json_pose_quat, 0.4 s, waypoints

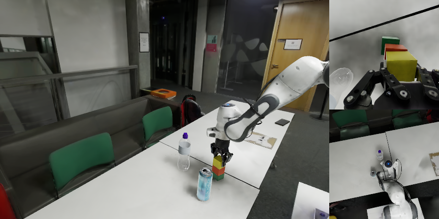R 523 -26 122, 0 0 -100, -96 27 0, 50. Camera 217 803 748, 61 -71 -35, -75 -66 1
{"arm": {"position": [0.523, -0.026, 0.122], "rotation": [0.000, 0.603, -0.798, -0.002], "gripper": 0.050}}

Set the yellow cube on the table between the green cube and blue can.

{"arm": {"position": [0.523, 0.021, 0.163], "rotation": [0.001, 0.637, -0.770, -0.001], "gripper": 0.010}}
